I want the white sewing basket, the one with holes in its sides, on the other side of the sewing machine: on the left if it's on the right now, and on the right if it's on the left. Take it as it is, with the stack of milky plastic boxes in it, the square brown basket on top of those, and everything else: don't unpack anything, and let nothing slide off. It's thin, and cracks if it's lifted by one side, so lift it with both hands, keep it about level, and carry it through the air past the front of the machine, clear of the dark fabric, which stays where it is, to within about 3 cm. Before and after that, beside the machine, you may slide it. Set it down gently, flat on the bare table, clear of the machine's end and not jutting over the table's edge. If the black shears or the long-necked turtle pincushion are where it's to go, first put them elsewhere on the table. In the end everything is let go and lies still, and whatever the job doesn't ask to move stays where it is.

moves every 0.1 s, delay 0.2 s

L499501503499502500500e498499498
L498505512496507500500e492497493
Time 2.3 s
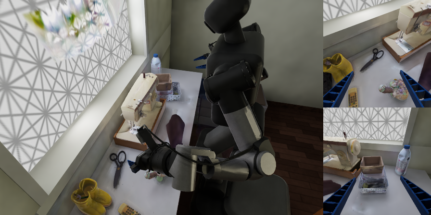C542 R558662547404527499499499600101e636648484 L476665360442558557571503570101e575640335

L498511524492514499500e483493486
L499516534488521499500e475489480
L504521539484527499500e468484476
L511527538481530498500e463479475
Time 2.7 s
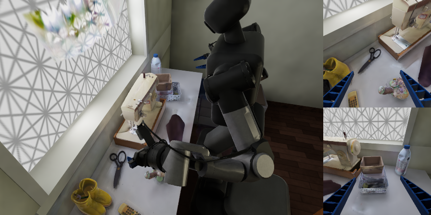C542 R558662547404527499499499600101e636648484 L475669368453565559583509556101e569637331

L518533532479533498500e460475476
L525536522478534497500e459472479
L530537510478533497500e460469482
L532535497478532497500e462467486
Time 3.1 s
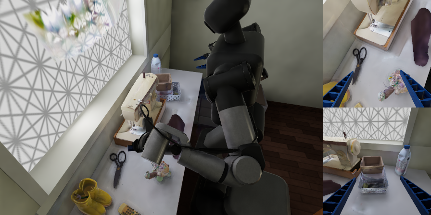C542 R558662547404527499499499600101e636648484 L482682380481583552598516510101e555627322

L532532485478529496500e465467489
L528526478480525496500e469469493
L524519476483521497500e476473496
L518513478488515497500e483479498
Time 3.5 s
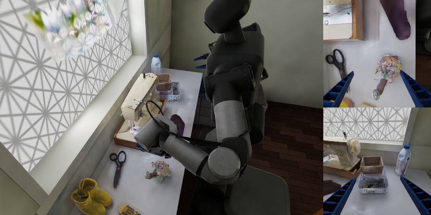C542 R558662547404527499499499600101e636648484 L494695376503596528594507466101e542615317

L511507486493509498500e490487499
L504503493497504499500e496495500
hold
hold
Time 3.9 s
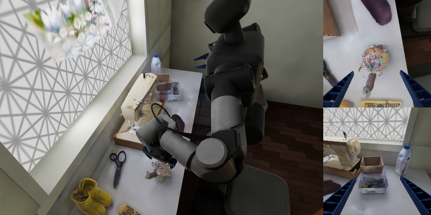C542 R558662547404527499499499600101e636648484 L499698369508598515588500452101e536609316

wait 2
L500506501500499500500
L499512502
L499514504500498500500
L499510503e493497501
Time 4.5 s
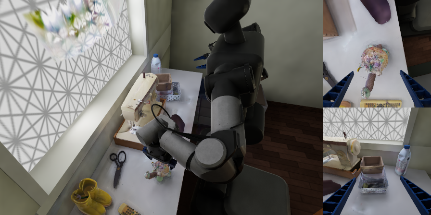C542 R558662547404527499499499600101e636648484 L499700369509599515588500452101e535609316

L500511503e493496501
L500513501
L500515503500499500500
L500510503
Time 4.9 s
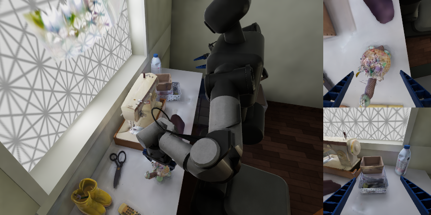C542 R558662547404527499499499600101e636648484 L499705370508599515588499453101e534611317

L501510503
L500513503
L501515503
L500511503
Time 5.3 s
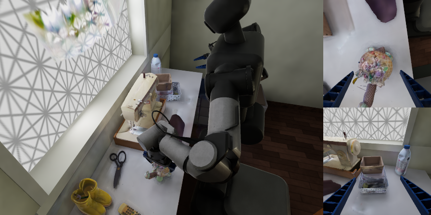C542 R558662547404527499499499600101e636648484 L499709371508599515589500454101e534614318

L501511503
L501513503e499506503
L502514503e499507503
L501514503
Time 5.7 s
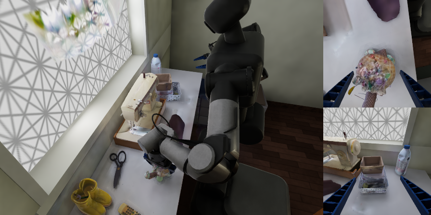C542 R558662547404527499499499600101e636648484 L499714372508599515589500454101e534618320

L501512504
L500509503
L500505502500499501460
L500502501500499501460
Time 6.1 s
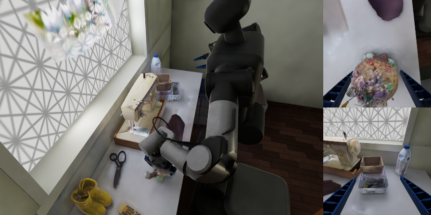C542 R558662547404527499499499600101e636648484 L500720373508599515589499454101e534621321

L501500501501500500460
L501500501501500500460
L500500500500500500460
L500500500500500500460
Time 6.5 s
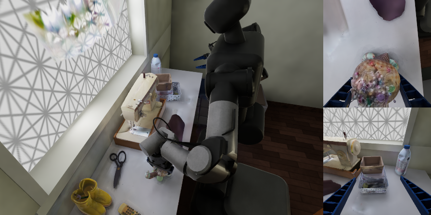C542 R558662547404527499499499600101e636648484 L499720373507599515589500454074e534622321

L500500500500500500460
L500494500
L500488500
L499472500
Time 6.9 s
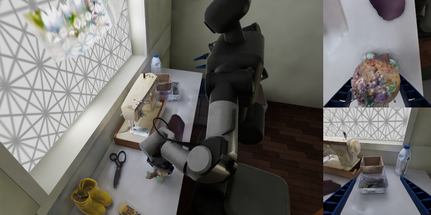C542 R558662547404527499499499600101e636648484 L500720373508599515589500455074e534620320

L500459500
L499472499
L499491499
hold
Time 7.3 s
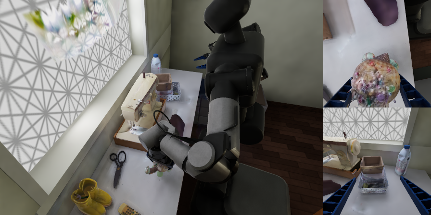C542 R558662547404527499499499600101e636648484 L499708373507599515589501454074e533614318

hold
L495500500500497500490e498501501
L484502500499490500490e493504504
L468504501499481501490e486508508
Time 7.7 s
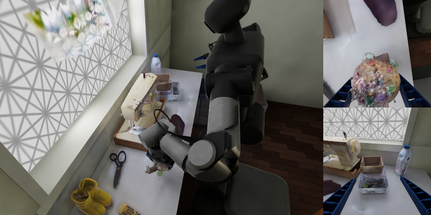C542 R558662547404527499499499600101e636648484 L499708373507599515589500455074e532614318

L456504503499474501490e481511512
L448502504500469501490e477511515
L446500507501467501490e475510517
L447498508501468501490e475508518
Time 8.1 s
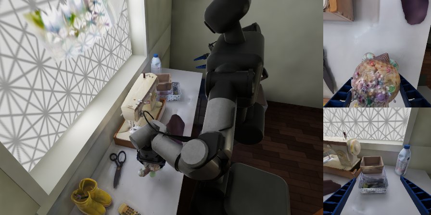C542 R558662547404527499499499600101e636648484 L483709373501599515600500491074e526617322

L453496509502472500490e476506518
L463495508502478500490e481504514
L477496506501487500490e488502509
L491498504501496500490e495501504
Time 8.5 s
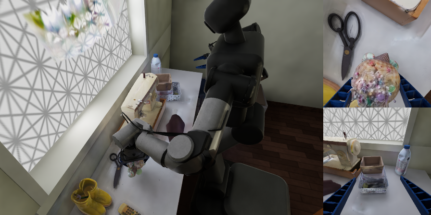C542 R558662547404527499499499600101e636648484 L464708375494599516595500532074e518619328

hold
hold
hold
hold
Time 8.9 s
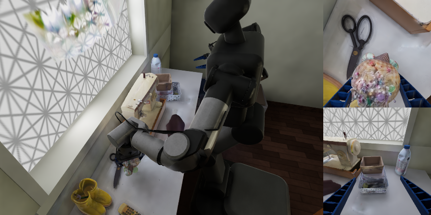C542 R558662547404527499499499600101e636648484 L462708376494598516593500536074e516620330

L501506500
L501512500
L501516499
L501513500
L500512500
L500513501
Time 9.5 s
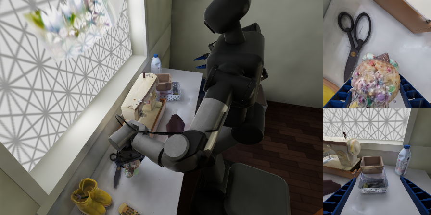C542 R558662547404527499499499600101e636648484 L462713376494598516593500536074e516622331

L501515500
L500512501
L500509500
L499507501
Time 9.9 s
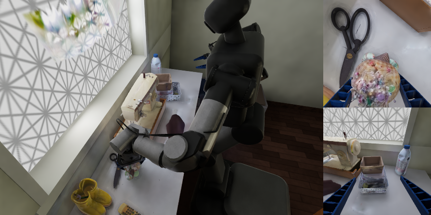C542 R558662547404527499499499600101e636648484 L462718376494598516593500536074e516625332

L500506500
L500504500
L500501500499499500527
L500501500499499500527
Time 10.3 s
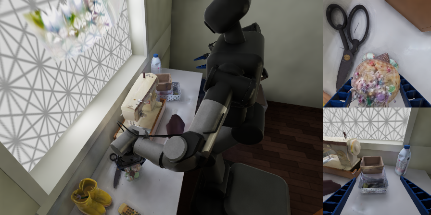C542 R558662547404527499499499600101e636648484 L462720376494598517593500536074e516626333

L500500500500501500523
L500500501500501500506
hold
hold
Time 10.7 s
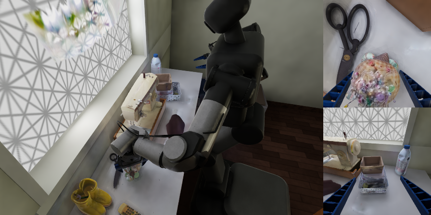C542 R558662547404527499499499600101e636648484 L462720376494598516593500536099e516626333

hold
L501490498
L501481496
L501464493
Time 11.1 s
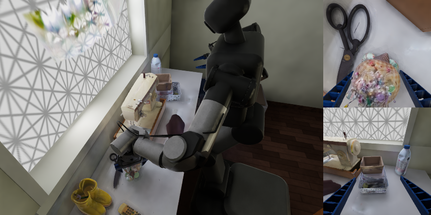C542 R558662547404527499499499600101e636648484 L463719376494599516593500536100e516624332

L502453493
L504457492500500501460
L508467493500500500460
L512472493499500500460e503469487
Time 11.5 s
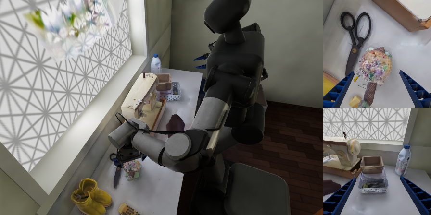C542 R558662547404527499499499600101e636648484 L463705374494598516593500536094e517617328

L510471494500500500462e503466488
L514473492500501500474
L517475492499500500488
L519476492
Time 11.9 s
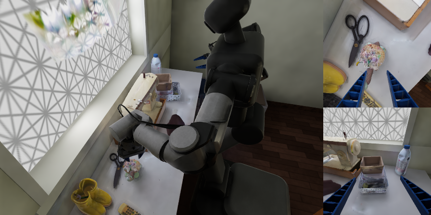C542 R558662547404527499499499600101e636648484 L468693372494598517593500536038e519605322

L519476492
L512486494
L505496497
hold
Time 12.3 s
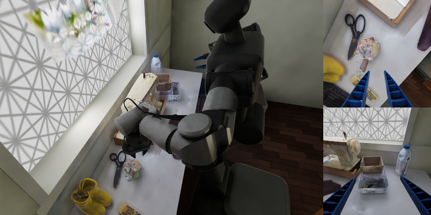C542 R558662547404527499499499600101e636648484 L475683369494599516593500536031e522592319

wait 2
R499501500e500500501
R496504498498499498500e500500503
R493509496496498495500e500500506
R489513495494498493500e500499509
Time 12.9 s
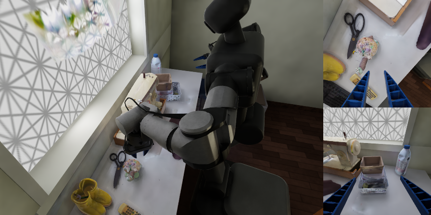C542 R558662547404528499499500600101e636648485 L475683369494599515593500536031e523590319

R485516493492497491500e500499511
R483519491492497489500e499499514
R482522490492497488500e499499515
R483524489491498486500e499498516
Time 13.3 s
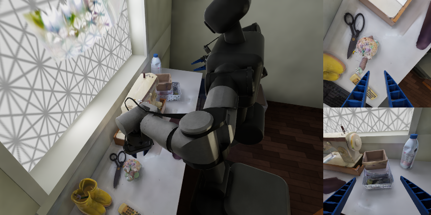C542 R554668545408539493497510599101e636648488 L475683369494599516593500536031e523590319

R484525490491499484500e498497518
R485525490493500483500e498497519
R486526491495501483500e498496520
R488526491496502483500e498495520
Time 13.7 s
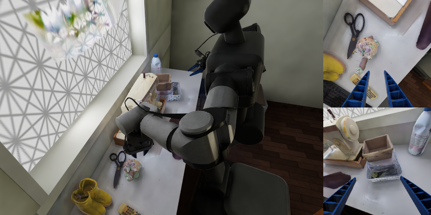C542 R547680541420559486501525597101e635647495 L475683369494599516593500536031e523590319

R491524493497503483500e497495521
R493522495499504483500e496494521
R493520498501505484500e496493521
R494518499503506486500e497493520
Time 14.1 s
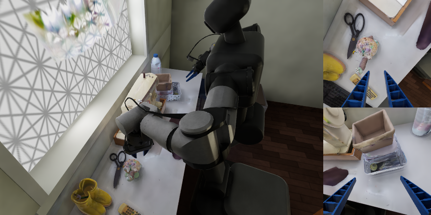C542 R545690539435575487513528595101e635645502 L475683369494599516593500536031e523590319

R495515500504507488500e497492519
R496513501505507489500e497492518
R496510503506507491500e496492518
R495507503507506494500e496492516
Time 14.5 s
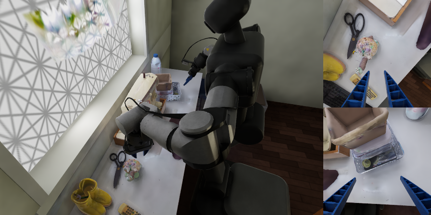C542 R543698540452588498531519593101e633641511 L475683369494599516593500536031e523590319

R495505503507506495500e497492515
R496504503506506496500e496492514
R495502503506505498500e497493513
R496500503505504499500e498493511
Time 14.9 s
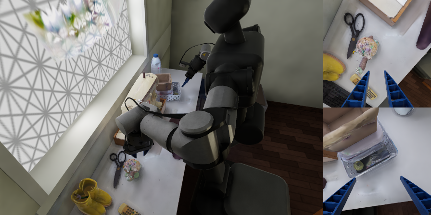C542 R542701542460591511542507590101e632638517 L475683369494599516593500536031e523590319

R496500501504503499500e498494509
R496499502504502500500e498495507
R497499500503501500500e499497505
R498499500e499498503
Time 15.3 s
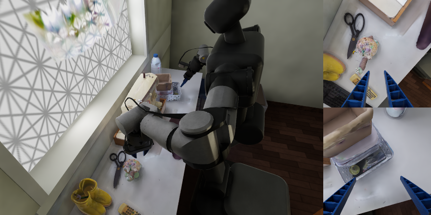C542 R541701543462590519548501588101e631636521 L475683369494599516593500536031e523590319

Re500499501
hold
hold
hold
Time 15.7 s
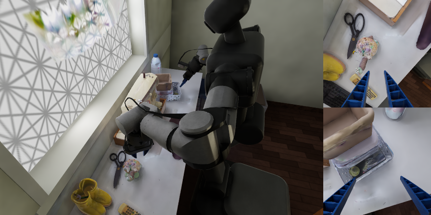C542 R540700543462590521548500588101e630635521 L475683369494599516593500536031e523590319

hold
R498505501501501501469
R495510502501501501469
R494514501499500500481
R493513502
R493513502
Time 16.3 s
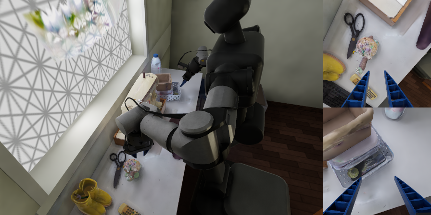C542 R539704544462590522549500587071e629637521 L475683369494599516593500536031e523590319

R493513501e494502502
R493513501e494502502
R494512502
R494512502
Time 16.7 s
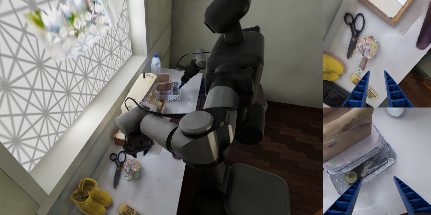C542 R537708545462590521548500587071e627638521 L475683369494599516593500536031e523590319

R493513502
R493513502
R493513502
R501508501500495501500
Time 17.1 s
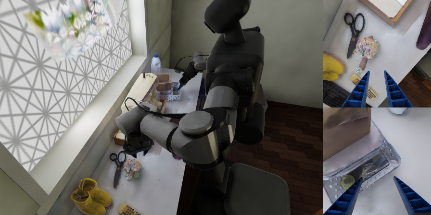C542 R534714546462590521549500587071e624640521 L475683369494599516593500536031e523590319

R509502500500490501500
R517501501500488499500
R518501501501488499500
R518502503501488499500
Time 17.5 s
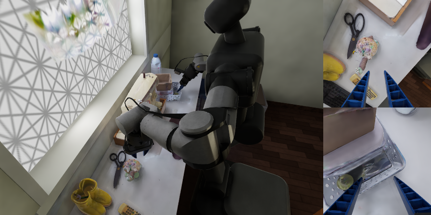C542 R535715546458589516537501593071e626637523 L475683369494599516593500536031e523590319

R518503503500487498500
R519504506500491498500
R519504506500495498500
R515504504500497498500
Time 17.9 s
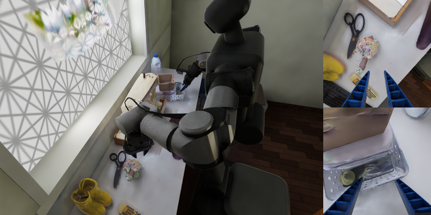C542 R539715547455589510521500598071e630630527 L475683369494599516593500536031e523590319

R514504505500497498500
R514504505500496499500
R514504505500496498500
R513504505500496498500
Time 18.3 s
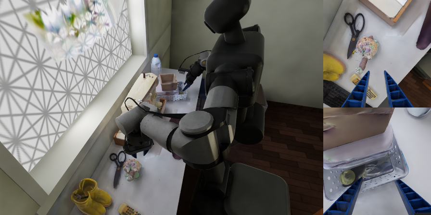C542 R543715548454589507515500599071e632626529 L475683369494599516593500536031e523590319

R512503505500496498500
R513504505500496498500
R512504504500497499500
R511504504500497499500
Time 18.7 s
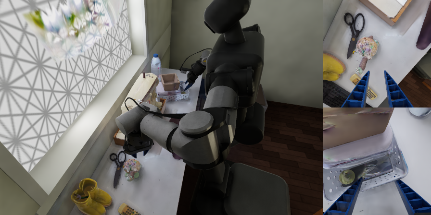C542 R546715550455589504509500600071e633622531 L475683369494599516593500536031e523590319

R511504504500496498500
R510504504500496498500
R509504503500497498500
R509504503500497498500
